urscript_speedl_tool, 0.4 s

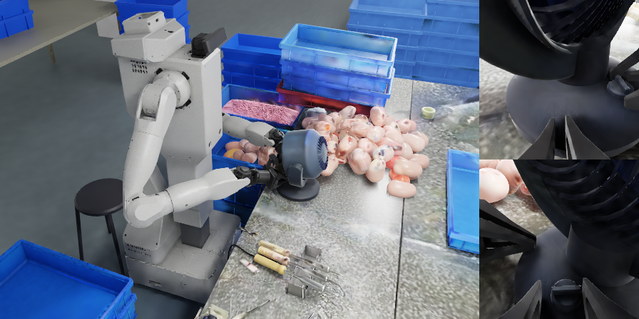R 195 1122 1500, 89 30 36, 37 1 -93, 35. L 246 1130 1567, 33 21 -92, -94 2 -33, 9. Camera 1166, 0 56 83, 100 0 0

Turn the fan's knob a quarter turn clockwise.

speedl(in_tool([0.001, 0.002, 0.000, 0.00, 0.00, 0.00]), a=5) # right
rq_move(199) # right
speedl(in_tool([0.000, 0.000, 0.000, 0.00, -0.01, 0.01]), a=5) # left
rq_move(227) # left
